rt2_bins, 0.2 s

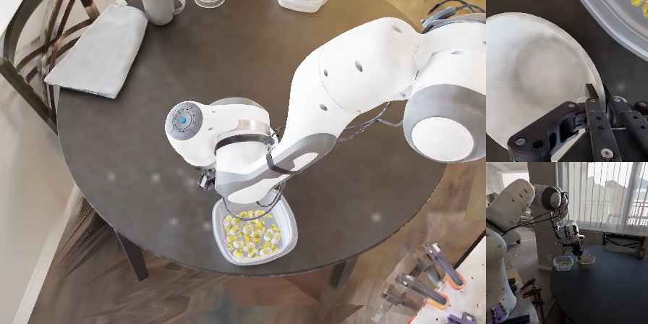R 634 183 58, 7 -31 -95, -15 93 -32, 8. Camera 163 580 1082, 38 -37 -85, -69 -72 0

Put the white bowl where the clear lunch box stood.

0 128 128 129 128 128 128 255
